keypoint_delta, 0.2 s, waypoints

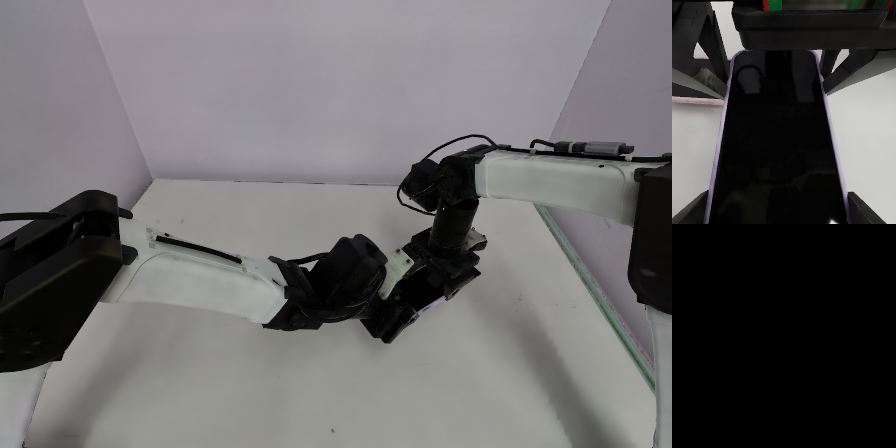R 192 508 426, 0 100 0, -54 0 84, 75. L 115 504 375, 69 59 42, 52 0 -85, 76. Camera 594, 1 66 76, 100 -1 0

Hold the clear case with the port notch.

R500500500478500534522500466 L500500500510500484490500516
